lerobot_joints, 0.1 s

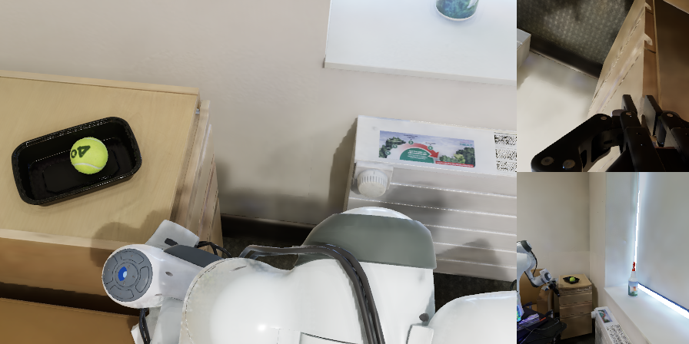R joints 59 69 -31 -97 9 162 59, 605 254 -87, 31 -31 -90, 41 90 -17, 18. Camera 80 453 978, 48 -35 -80, -59 -81 0
{"j1.pos": 59.3, "j2.pos": 69.3, "j3.pos": -30.8, "j4.pos": -96.6, "j5.pos": 9.0, "j6.pos": 161.8, "j7.pos": 58.6, "grip.pos": 20}

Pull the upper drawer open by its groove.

{"j1.pos": 59.3, "j2.pos": 70.1, "j3.pos": -31.5, "j4.pos": -95.9, "j5.pos": 8.8, "j6.pos": 162.3, "j7.pos": 58.7, "grip.pos": 0}
